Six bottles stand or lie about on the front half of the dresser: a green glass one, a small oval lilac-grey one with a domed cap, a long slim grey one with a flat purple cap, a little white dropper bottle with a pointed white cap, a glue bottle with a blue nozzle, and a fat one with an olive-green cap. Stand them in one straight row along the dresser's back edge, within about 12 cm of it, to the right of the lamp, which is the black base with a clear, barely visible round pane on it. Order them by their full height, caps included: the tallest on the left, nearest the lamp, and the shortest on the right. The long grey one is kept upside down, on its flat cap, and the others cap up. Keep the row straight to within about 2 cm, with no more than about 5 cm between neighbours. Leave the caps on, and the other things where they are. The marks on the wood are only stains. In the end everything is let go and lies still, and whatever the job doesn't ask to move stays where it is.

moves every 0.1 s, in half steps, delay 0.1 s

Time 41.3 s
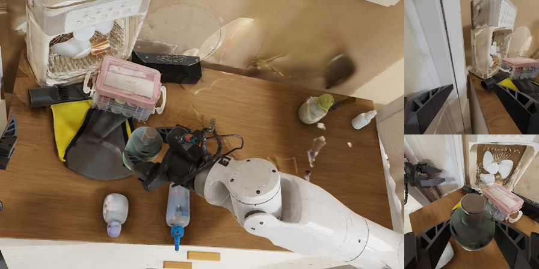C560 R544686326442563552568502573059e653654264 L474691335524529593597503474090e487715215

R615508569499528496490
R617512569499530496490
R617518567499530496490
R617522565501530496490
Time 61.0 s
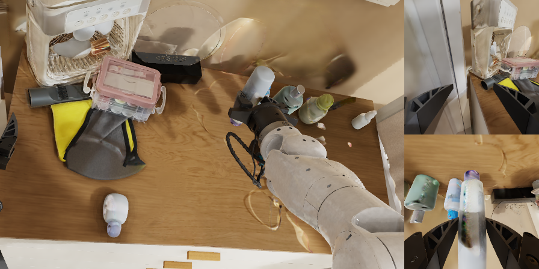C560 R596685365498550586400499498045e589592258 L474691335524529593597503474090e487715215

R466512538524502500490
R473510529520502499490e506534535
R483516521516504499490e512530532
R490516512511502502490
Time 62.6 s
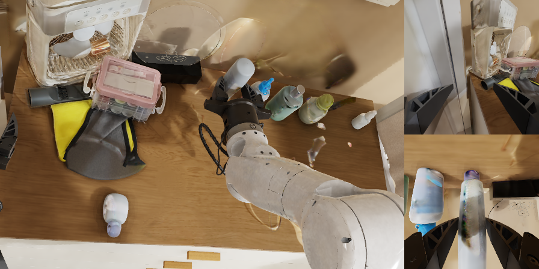C560 R591691372501534594400500501056e590603269 L474691335524529593597503474090e487715215

hold
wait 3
R500490486
R499478472
R495474456496500501500
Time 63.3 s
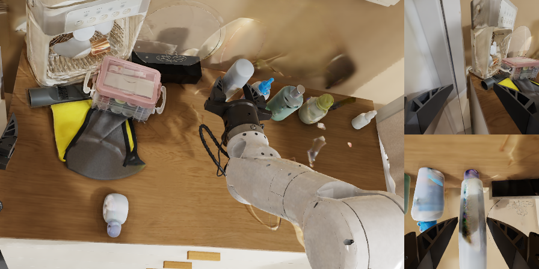C560 R591689369501534594400500501057e590600267 L474691335524529593597503474090e487715215

R491474449492500499500
R467484439480500499500
R448494432470500501500e504446440
R426498421464500502518e511448437
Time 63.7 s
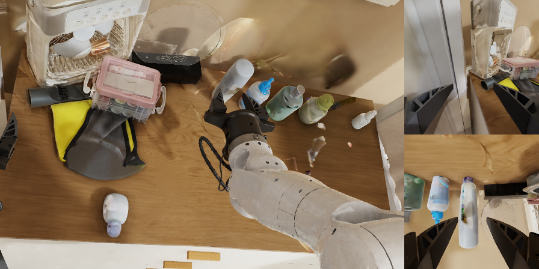C560 R585687357501547588400500501057e589591257 L474691335524529593597503474090e487715215

R420504412458502505518
R413508407458500505516
R415510409460498503507
R415512407458498503500
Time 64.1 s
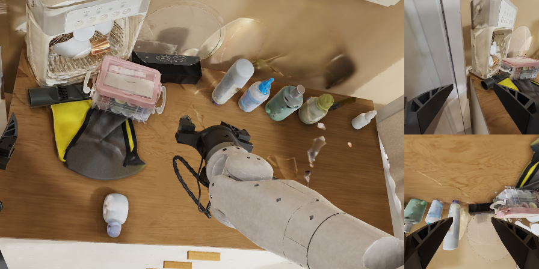C560 R569690338501573568400499503079e591584247 L474691335524529593597503474090e487715215

R413510409456500504500e519492491
R414508411456500502500e519500507
R414508411454500504500
R414506411454500504500
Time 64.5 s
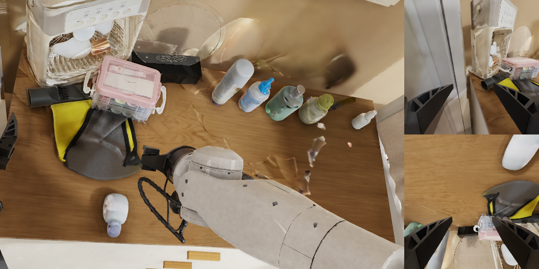C560 R553692318501592539400500504079e591583246 L474691335524529593597503474090e487715215

R416502411454500504500
R418504413456500502500
R423506416458500501500
R451520450470500501500e496532547
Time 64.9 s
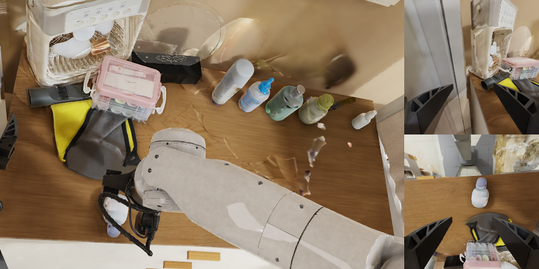C560 R537693299501600507400500506079e589586251 L474691335524529593597503474090e487715215

R479534483484500501500e507534550
R493524495492502501500
R498506498
hold
